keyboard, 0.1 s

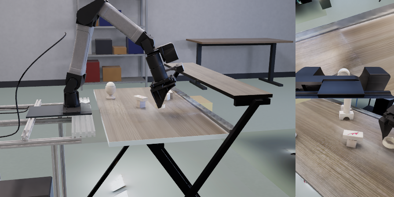R 47 344 1332, 36 93 -3, -10 0 -100, 39. Camera 382, 0 24 97, 100 0 0

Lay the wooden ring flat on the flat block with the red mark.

> a12 r8 w9 q1 x4
